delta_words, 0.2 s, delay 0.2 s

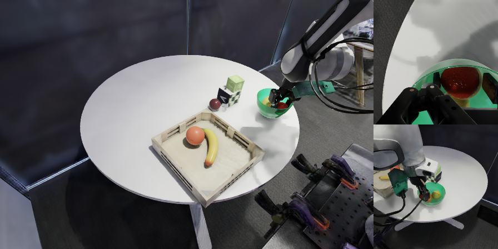R 395 523 630, -2 100 10, -98 0 -18, 59. Camera 597, 1 71 71, 100 -1 0

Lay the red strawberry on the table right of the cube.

R right 1 away 1 tipaway 0 open 1
